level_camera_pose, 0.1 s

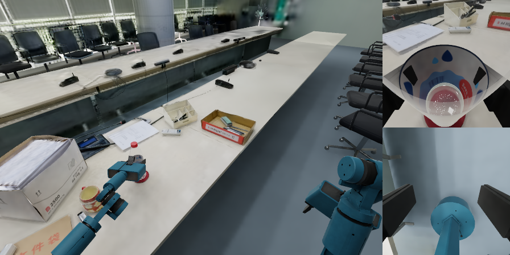R 425 593 320, 0 97 24, 71 17 -68, 72. L -272 683 665, 13 38 92, 99 0 -14, 63. Base. Camera 797, 0 58 82, 100 0 0
R606648330500597524571517432072 L432671416513538592599500486063 B500500500

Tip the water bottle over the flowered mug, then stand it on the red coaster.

R606648330500597524572517432072 L432671416513538592599500486058
